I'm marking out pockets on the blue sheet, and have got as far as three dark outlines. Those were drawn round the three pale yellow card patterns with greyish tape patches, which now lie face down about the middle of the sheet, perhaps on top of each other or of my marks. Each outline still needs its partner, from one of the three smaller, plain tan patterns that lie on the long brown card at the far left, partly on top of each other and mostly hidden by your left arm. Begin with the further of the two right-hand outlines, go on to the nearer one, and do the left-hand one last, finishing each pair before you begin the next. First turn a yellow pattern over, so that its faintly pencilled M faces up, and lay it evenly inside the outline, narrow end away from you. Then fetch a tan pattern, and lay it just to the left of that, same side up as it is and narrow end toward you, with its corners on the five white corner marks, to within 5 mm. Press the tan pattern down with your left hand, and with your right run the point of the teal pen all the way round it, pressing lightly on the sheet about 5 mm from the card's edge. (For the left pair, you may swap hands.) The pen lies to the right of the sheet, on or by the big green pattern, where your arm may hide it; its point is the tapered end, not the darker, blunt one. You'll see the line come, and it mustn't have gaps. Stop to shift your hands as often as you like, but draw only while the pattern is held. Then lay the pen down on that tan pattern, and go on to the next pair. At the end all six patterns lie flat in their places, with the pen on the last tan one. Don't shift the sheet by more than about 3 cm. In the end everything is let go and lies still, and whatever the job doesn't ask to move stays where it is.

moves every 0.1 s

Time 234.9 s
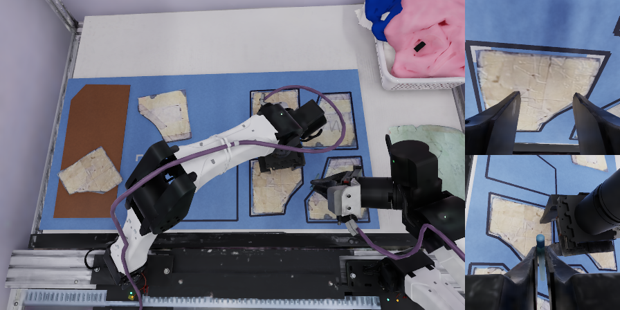C571 R533674288409538515494451587006 L515706306501598519599496515052

R499504496 L500501498
R500504499 L499506497
R500502500 L499506497
L499506497
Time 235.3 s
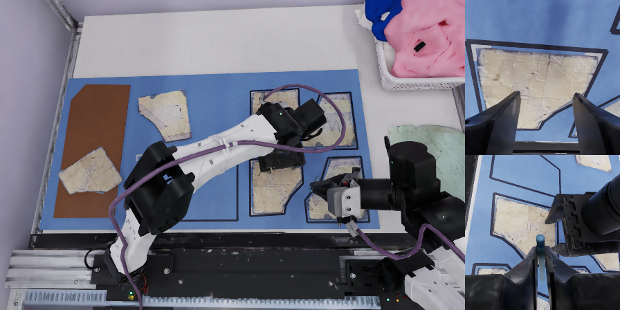C571 R533675287409538514494453588006 L515706306501598519599496515052

L499505498
L500505498
R501500502 L500504498
R501500502 L500504499
L500504499
L500504499
L500504500
L499504500
L499504500
L499503500
L499503500
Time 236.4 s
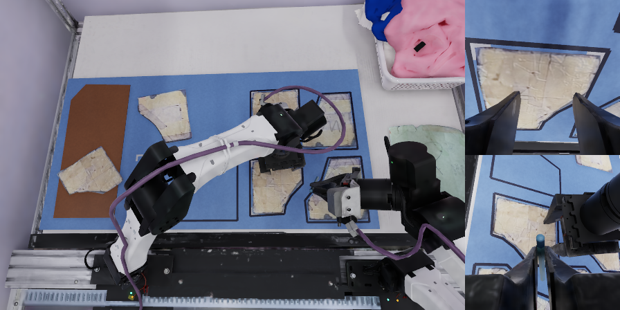C571 R533675287409538514494453588006 L515707306501598518599497515052

hold
hold
hold
hold
R500493502496506497495 L501492501501500498500
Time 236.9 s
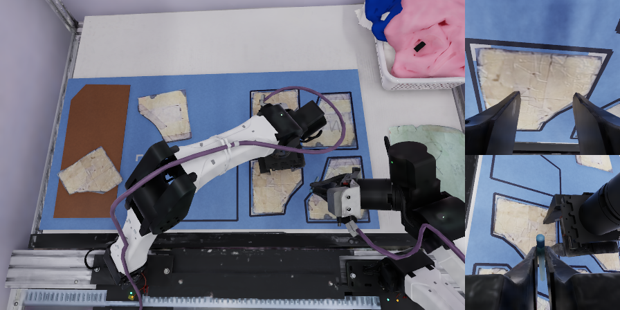C571 R533675287409538514494453588006 L515707305500598518599497515052

R501487503492512495495 L502485502502500497500
R500485507488517493495 L502485502502500497500
R500483513486521493495 L503486502502500497500
R501488517484524492495 L503486502502500497500
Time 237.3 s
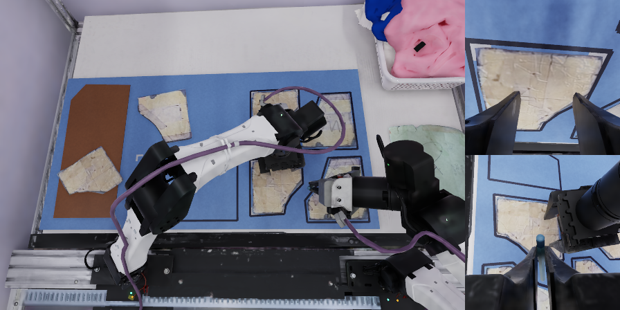C571 R532672288413545521502462592006 L515707305500598518599497515052

R502494519483526491495 L503486502502500497500
R502499520482527490495 L503486502502500497500
R502499521483527491495 L503486502502500497500
R502499521484527491495 L491481510504499497537
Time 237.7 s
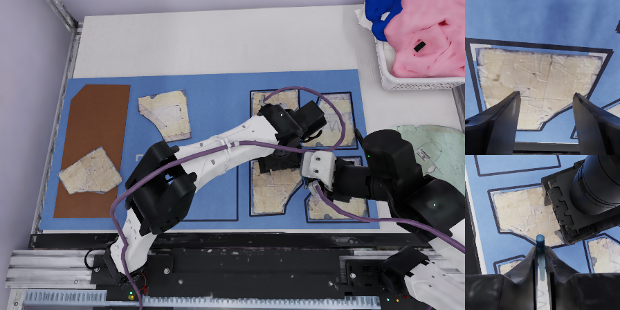C571 R530674292424559528519480596006 L515707305500598518599497515057

R502496521486526492495 L479477519507499498537
R502494516491520494495 L479478518506499499526
R502495515492518495495 L470482523509499500500
R502495514493516496495 L463489526511498503500
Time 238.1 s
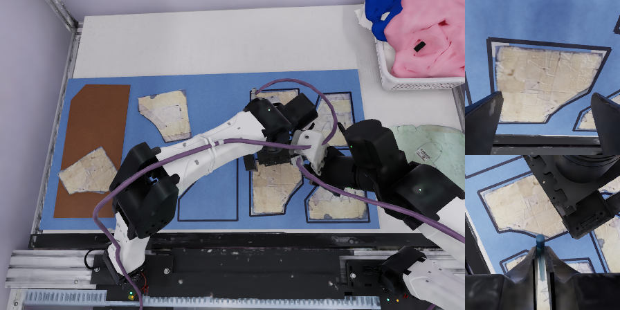C571 R530675295434568533536490593006 L510702307502598521599495516088

R500495515492516495495 L454494526512499505500
R498495515492516495495 L454491531514498504500
R498496515492516495495 L455489534516499503500
R499496514492517495495 L456490534517499503500
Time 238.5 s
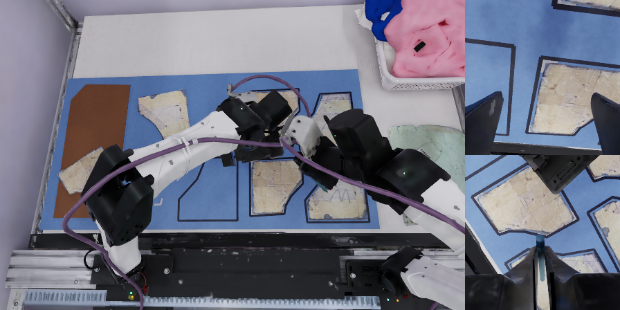C571 R529677299443575534548497588006 L496701312497596529598498519088

R499497515492517495495 L455492533517499503500
R499498514491517495495 L455493533517499504500
R499498514492516495495 L455494533517499504500
R499499514491516495495 L455494534518499505500
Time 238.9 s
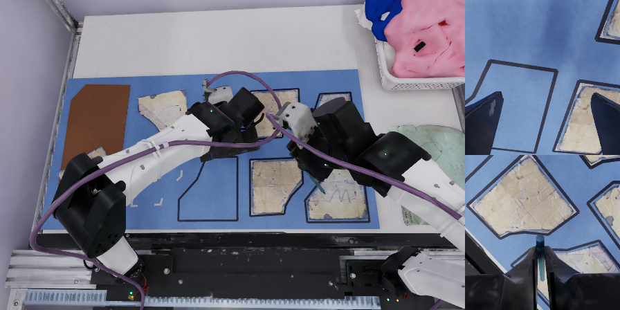C571 R528679302453582533561503579006 L482700317493592538598499521088

R499499513492516494495 L455495533518499505500
R498500513491516494495 L455495533518498505500
R499501513491516494495 L454495533518498505500
R499502513491516494495 L454496533518498505500
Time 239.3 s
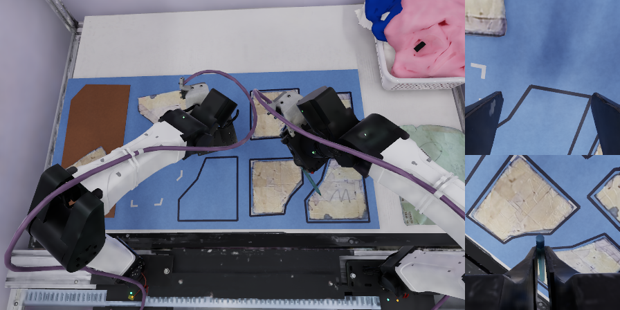C571 R526681305462588529572508569006 L468701322488587548597500524088

R500502512492516494494 L454497533518498505500
R500502512491516494495 L455500533519498505500
R500503513491516494495 L456503533519499506500
R500503513491516494495 L458504532518499506500
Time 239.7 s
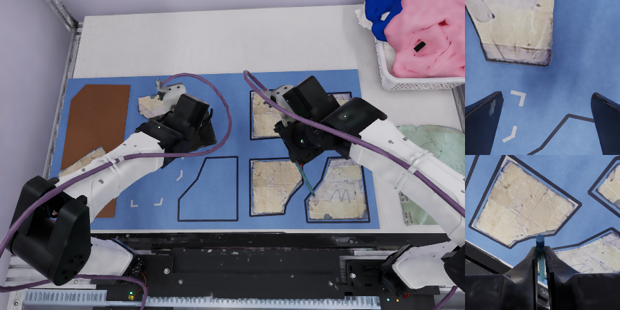C571 R524684308471592524581510558006 L455705326484581556596501527088

R500507514489517493495 L465511531517499505500
R501509515488520491495 L472516530516499504500
R501512517486522490495 L482510525513500503500
R503515517485523490495 L490502522511500502500
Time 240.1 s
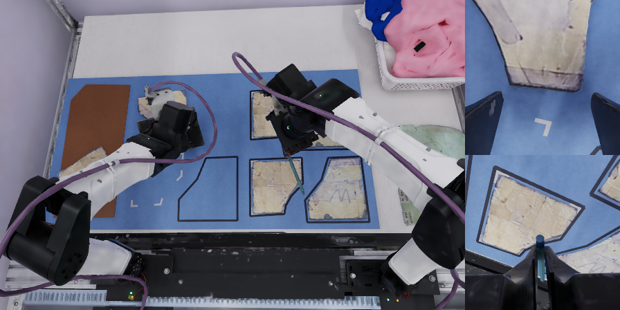C571 R521689313481597516590511542006 L447710329482576563596500527088

R504517515485524490495 L495497520509500502500
R505519514484524489495 L495499514506499503500
R504520513485523489495 L493502510504499503500
R504520512486520490495 L492503508503499504500
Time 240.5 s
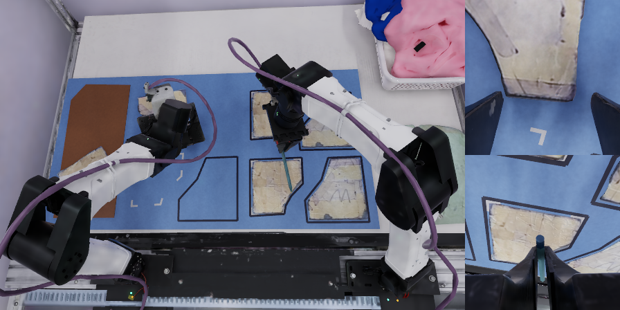C571 R519697319491600503598508520006 L447709332483573566596499527088

R506516508488517491495 L493504507502499503500
R508512504491513493495 L494503505
R507508503494510495495 L497501503
R506505502495507496495
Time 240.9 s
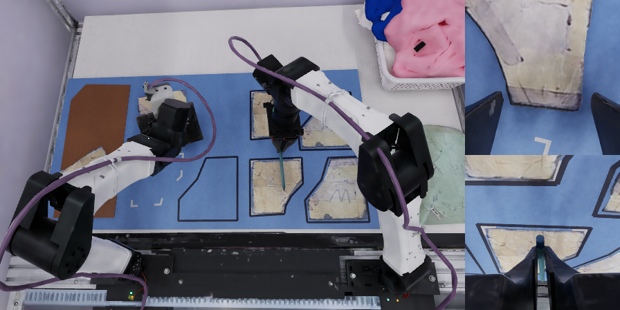C571 R518704321496600496600504508006 L446710334480571567596501527088

R505504503496505496495
R505504503497504497495
R505504502497504497495
R506504502497504497495
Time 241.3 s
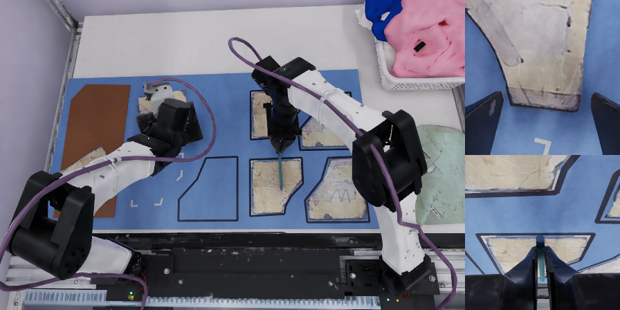C571 R518706321497600494600503504006 L446710334480571568596501527088

R506505503497504497495
R505503503497503498495
R505499503498502498495
R504495503
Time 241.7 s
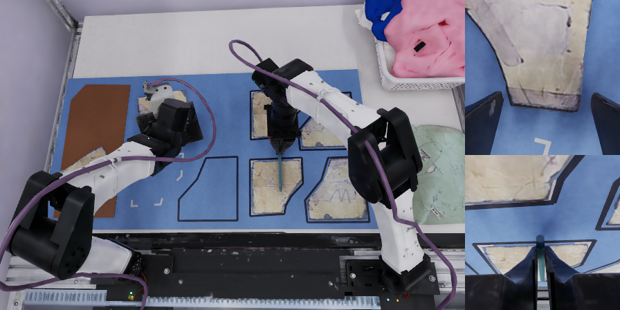C571 R518709321499600492600501502006 L446710334480571568596501527088

R504493503
R505494501
R505495500
R505496500
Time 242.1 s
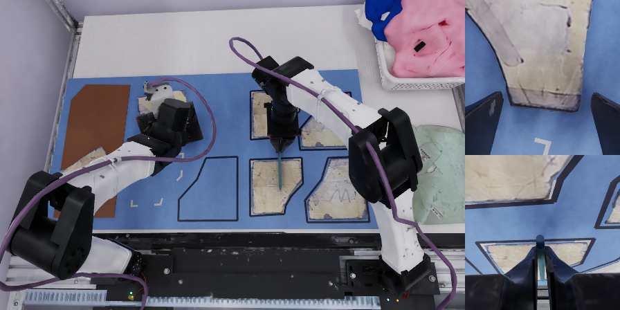C571 R518708322499600492600501501006 L446710334480571568596501527088

R505498499
R503499499
R502500499
hold
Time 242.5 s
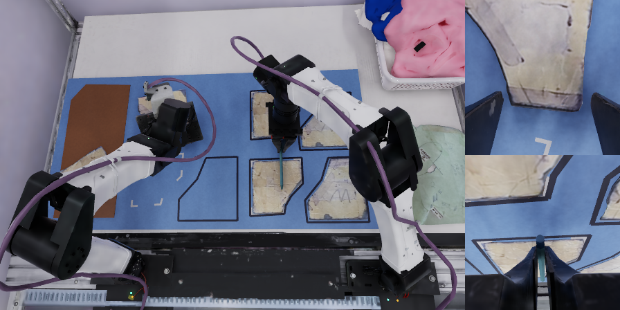C571 R519707322500600490600500501006 L446710334480571567596501527088

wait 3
R501505500
R502510498499500499495
R502513497498500498495
R504516495497500497495
R504514495498500498495
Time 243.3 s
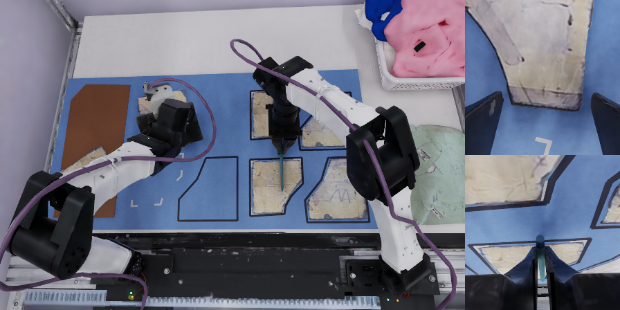C571 R520709321501599488600499501006 L445710334480571567596501527088

R503509497
R502506497500500499523
R502505498500500499523
R502505498500500499520
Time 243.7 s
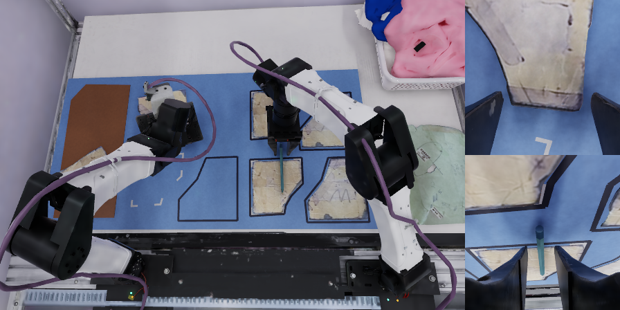C571 R520710321502599488600499501027 L446710334480571567596501527088

R502505498
R502504498
R501502498
hold
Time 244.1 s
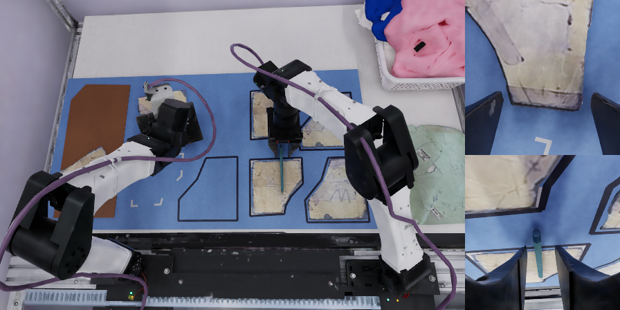C571 R520711320502599487600498501028 L446710334480571567596501527088

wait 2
R499491500
R500483500
R499471500
R499460501
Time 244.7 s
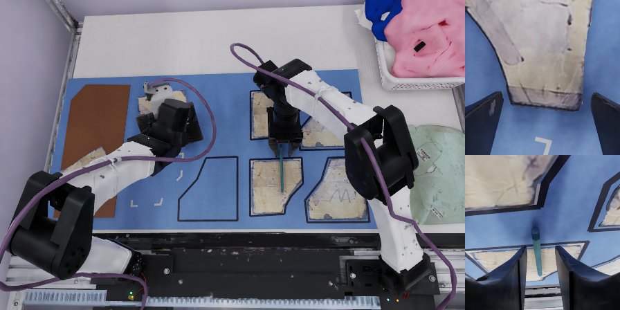C571 R521710320503599487600497501028 L446710334480571567596501527088

R498463502
R499462500 L500502500
R501463497 L500504499
R500461498 L499505499
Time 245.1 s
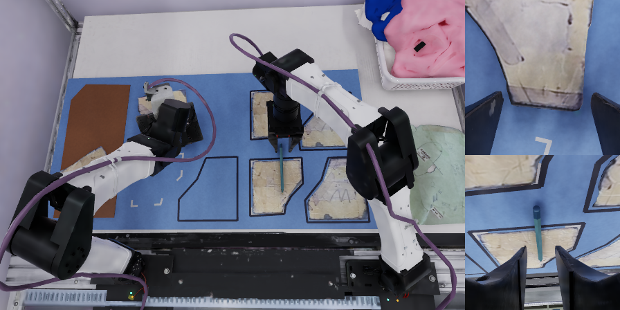C571 R520703321503599487600497501028 L445710333480572567596501527088

R500463499 L499506500
R500468498 L500505501500499500500
R501471497 L500505502
R500472498 L500506502
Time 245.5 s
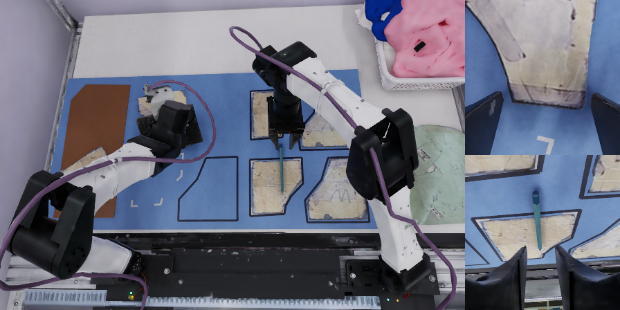C571 R520699321503599486600497501028 L445711333480572566596502527088

R500472499 L499506502
R499472499 L499507502
R500474499 L499507502
R500475498 L499507502
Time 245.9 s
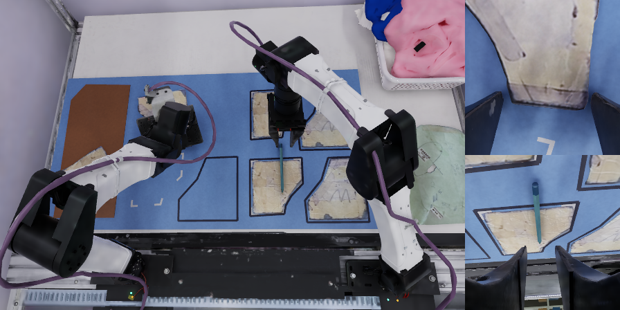C571 R520695321503599487600497500028 L445713332480572566596502527088

R500479499 L499505503
R500482498 L499505502
R500484499 L499505502
R499484499 L499505502
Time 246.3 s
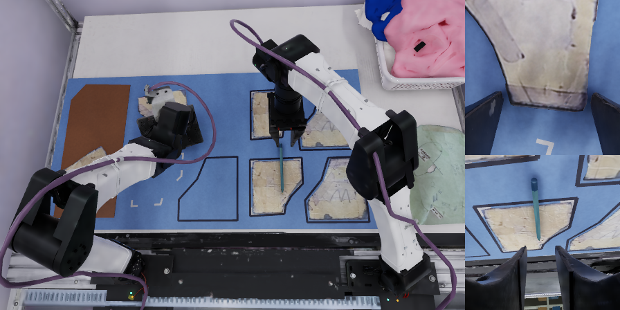C571 R521694321503599486600497500028 L445713333480572567596501527088

R499484500 L499505501
R499484500 L498504500
R499486501 L498504499
R500489500 L498504498
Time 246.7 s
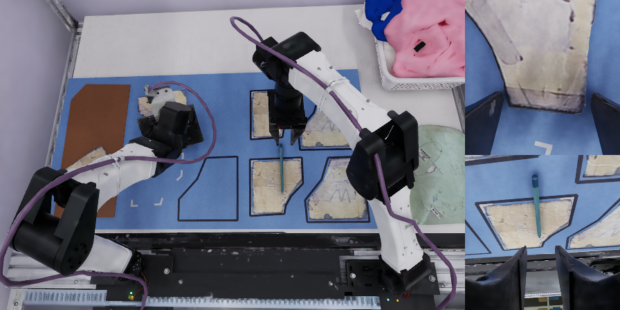C571 R520692321503599487600497500028 L446713334480571567596501528088

R500492499 L498504498
R500494500 L498504498
R499497500 L498504498
L498504498
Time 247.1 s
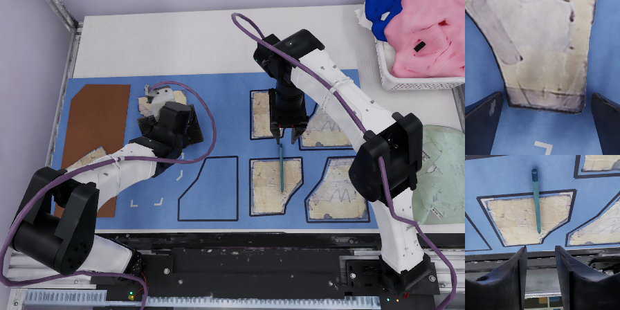C571 R521690321502599488600498500028 L446713334480571567596501528088

R499502500 L498504498
R500502500 L498504498
R500502500 L498504498
R500502500 L498504498
R499502500 L498504498
R500502500 L498504498
L498504498
L498504498
L498504498
L498504498
L498504498
L498504498
L498504498
L498504498
L498504498
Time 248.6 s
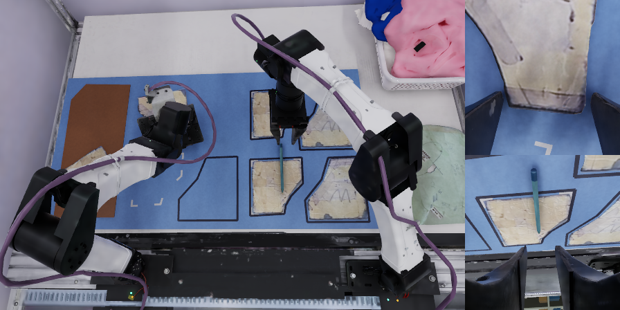C571 R521690321502599488600498500028 L446713334480571567596501528088

L498504498
L498504498
L498504498498499501494
L498504498498499501494
L498504498498499501489
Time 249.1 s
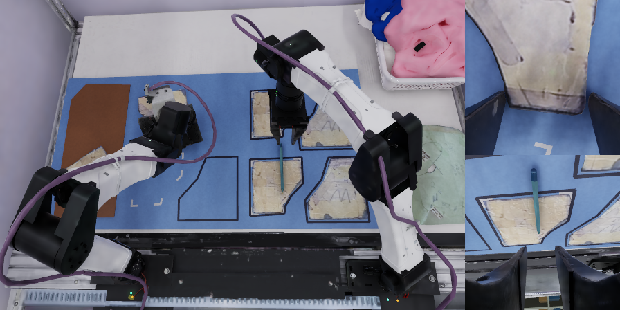C571 R521690321502599488600498500028 L445713334480571568596501528083

L498504497498500501489
L498504497497500501489
L499504497497500501489
L499504497497500501494
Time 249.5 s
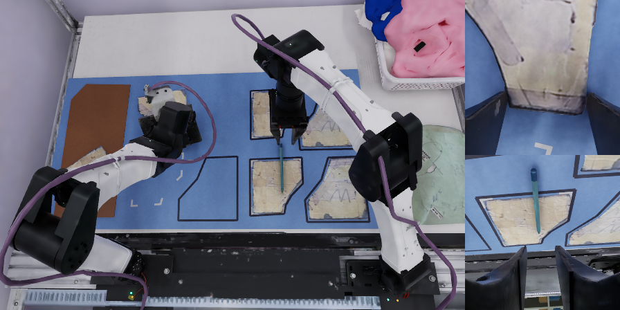C571 R521690321502599488600498500028 L445713334480571568596501528080

L499504497497500501494
L499504497497500501494
L498504497497500501504
L498504497
L499504497
L499504497
L499504497
L499504497
L499504497
R502495503501499504538 L500491505504499499500
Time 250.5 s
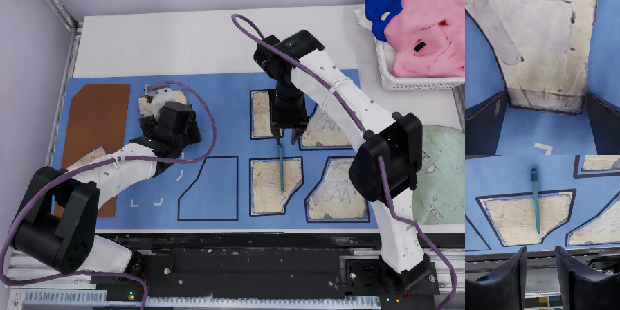C571 R521690321502599488600498500033 L445713334480571568596501528080

R504490507502499507538 L502478513510498497500
R503490506502499507527 L502478513510498497500
R505482511504498512500 L502470514510498497500
R507478514505497516500 L501463513510498498500
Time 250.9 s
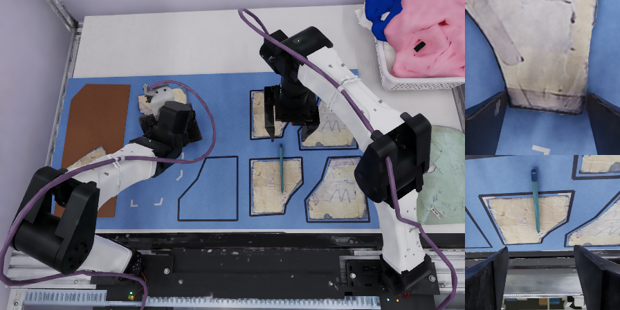C571 R522688322497599490600503501065 L446712335480569569596499529080

R508474516506496519500 L501465512509498498500
R508471519507496521500 L501466511509498499500
R506471519508495522500 L501470511508498499500
R504473518508494523500 L501473511507499499500
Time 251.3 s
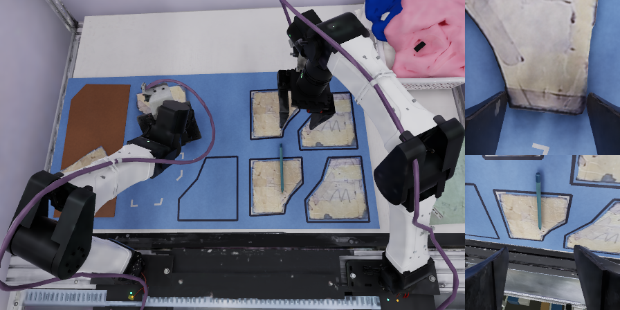C571 R527679327480598496598520502065 L446710335480568570596498529080

R503474518507494523500 L501473511507499499500
R502473518507494523500 L501473511507499499500
R501472519508494524500 L510464508509504498500
R500469520509493524500 L519460504509509497500
